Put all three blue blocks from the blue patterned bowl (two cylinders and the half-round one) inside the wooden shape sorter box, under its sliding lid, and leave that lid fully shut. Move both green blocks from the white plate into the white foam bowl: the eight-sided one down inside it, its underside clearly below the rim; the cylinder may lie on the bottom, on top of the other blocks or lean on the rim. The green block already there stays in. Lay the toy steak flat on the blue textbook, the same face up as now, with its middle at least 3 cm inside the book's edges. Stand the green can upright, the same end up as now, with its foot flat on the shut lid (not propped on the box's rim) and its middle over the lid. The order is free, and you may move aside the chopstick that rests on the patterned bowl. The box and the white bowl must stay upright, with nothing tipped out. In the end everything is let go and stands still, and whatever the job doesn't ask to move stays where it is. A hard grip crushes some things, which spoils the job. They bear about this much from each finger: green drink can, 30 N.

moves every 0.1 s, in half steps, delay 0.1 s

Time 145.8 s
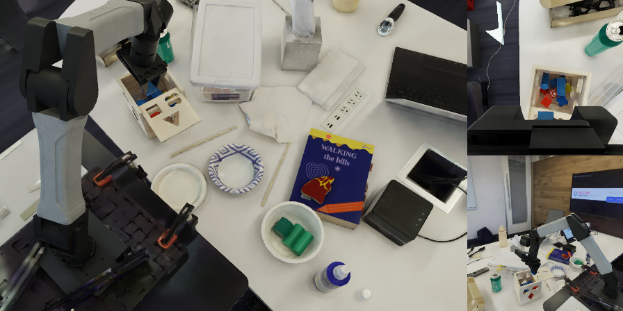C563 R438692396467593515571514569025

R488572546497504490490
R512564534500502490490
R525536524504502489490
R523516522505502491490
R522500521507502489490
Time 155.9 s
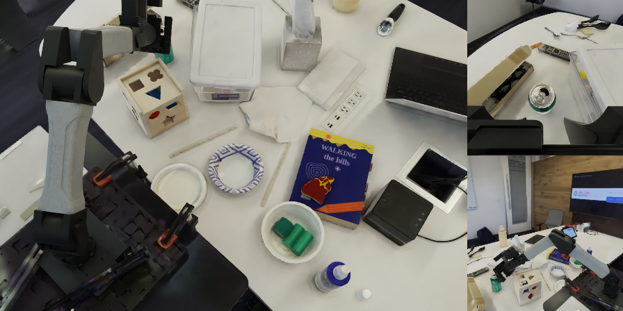C563 R438706447511564576599500486074

R497494515507494499500
R497492515507496499500
R497496513506498498500
R499498508
R498502504
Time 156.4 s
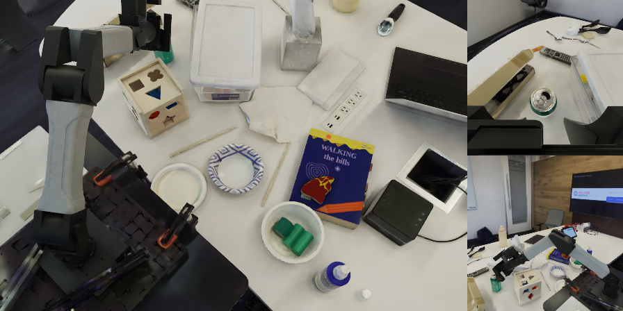C563 R438705449510562578599499488074

hold
hold
hold
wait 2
R503510507
R504518517497500500500
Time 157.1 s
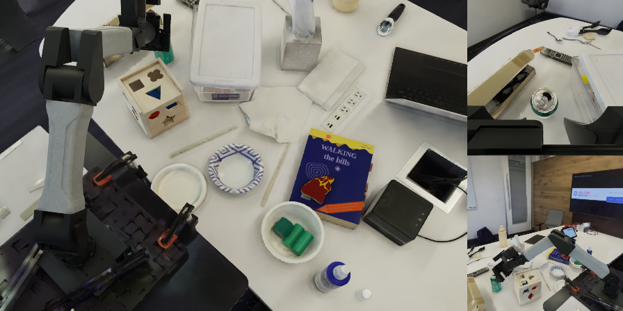C563 R438705449510562578599499488074

R506530523496500501500
R505538519490500500500
R502546509486500501500
R503552503481500502500
R503548507486500501500
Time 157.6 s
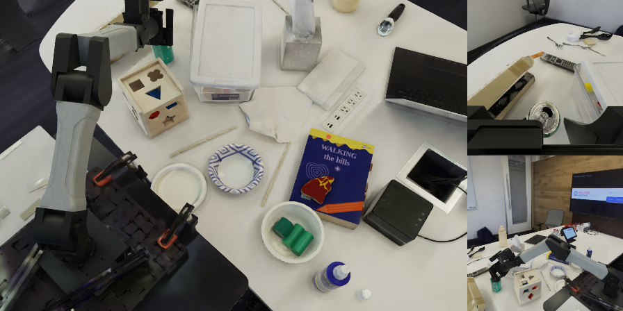C563 R439707458510558581599499488074

R504542515488500502500
R501534502488500502500
R501528489488500502500
R498524476486500501500
R499522477487500503500
